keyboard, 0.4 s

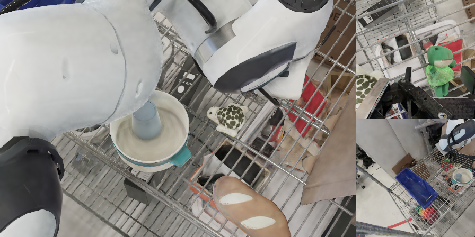R 159 887 478, 5 98 19, 82 -15 56, 72. Camera 912, 0 91 41, 100 0 0

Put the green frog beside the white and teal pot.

> a4 s4
